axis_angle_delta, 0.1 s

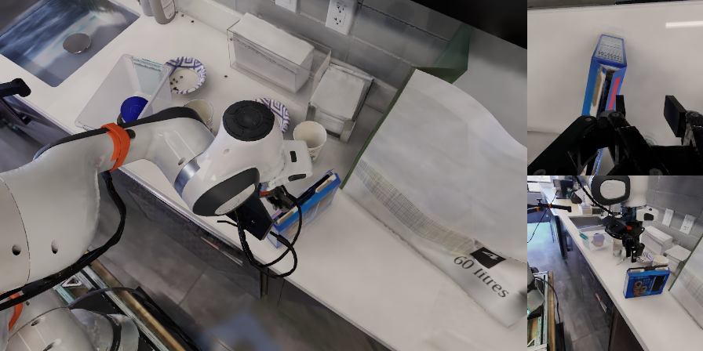R 457 -106 198, 13 -2 -99, -5 100 -2, 43. Camera 201 -308 949, 35 29 -89, 66 -75 1

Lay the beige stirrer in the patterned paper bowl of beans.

position: 0.8 3.6 0.0; rotation: 0.19 0.00 0.98 4.0; gripper: 4.4
